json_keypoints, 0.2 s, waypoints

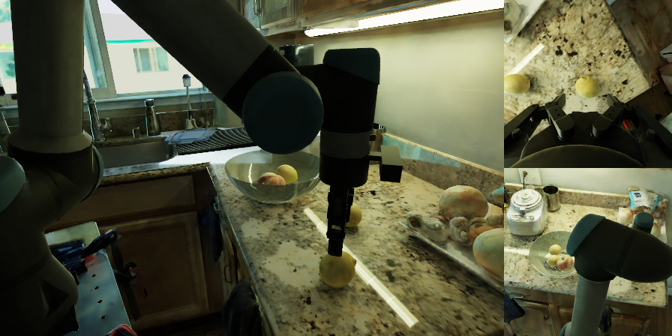R 470 -200 99, 0 0 -100, -82 -57 0, 85. Camera 113 -478 403, 51 78 -37, 82 -56 -4
{"arm": {"points": [470.8, -200.0, 219.5, 513.5, -169.9, 99.4, 427.3, -229.8, 99.5]}}

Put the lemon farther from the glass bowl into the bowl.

{"arm": {"points": [472.5, -204.1, 187.5, 504.6, -162.5, 67.6, 439.6, -244.8, 67.5]}}
